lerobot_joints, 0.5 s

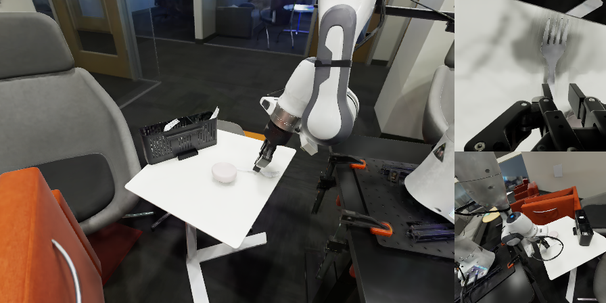R joints -32 40 9 -152 -4 209 -19, 413 -125 37, 31 -1 -95, 7 100 2, 26. Camera 409 478 536, 13 -79 -60, -98 -19 3
{"j1.pos": -31.5, "j2.pos": 40.2, "j3.pos": 8.7, "j4.pos": -152.3, "j5.pos": -4.1, "j6.pos": 209.1, "j7.pos": -18.8, "grip.pos": 29}

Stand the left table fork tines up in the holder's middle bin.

{"j1.pos": -30.1, "j2.pos": 45.3, "j3.pos": 7.2, "j4.pos": -149.2, "j5.pos": -4.2, "j6.pos": 212.4, "j7.pos": -20.2, "grip.pos": 29}
